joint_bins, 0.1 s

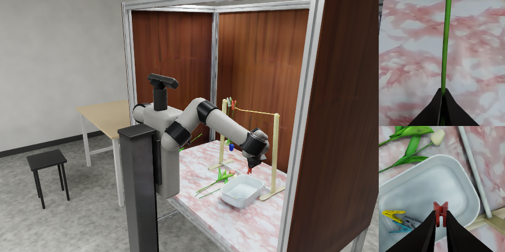R joints -38 63 -48 -117 24 45 -40, 485 -173 172, 17 38 -91, 92 -40 1, 12. L joints 9 41 17 -117 31 63 -15, 521 372 114, 60 -8 -79, -11 -99 2, 3. Torso joints 665. Base. Camera -650 -967 895, 62 71 -34, 75 -66 0

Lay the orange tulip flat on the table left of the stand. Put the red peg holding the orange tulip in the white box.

134 122 127 136 121 123 130 0 116 128 114 148 122 128 125 0 128 128 128 128
